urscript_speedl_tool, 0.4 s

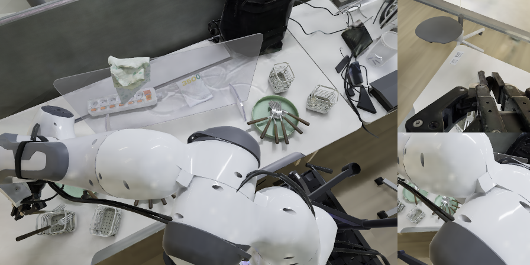R -504 734 60, -50 59 -63, -80 -4 60, 14. Camera 1039, 0 92 38, 100 0 0

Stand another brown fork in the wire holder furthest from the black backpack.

speedl(in_tool([0.018, 0.003, 0.030, -0.07, 0.10, 0.07]), a=5)
rq_move(254)
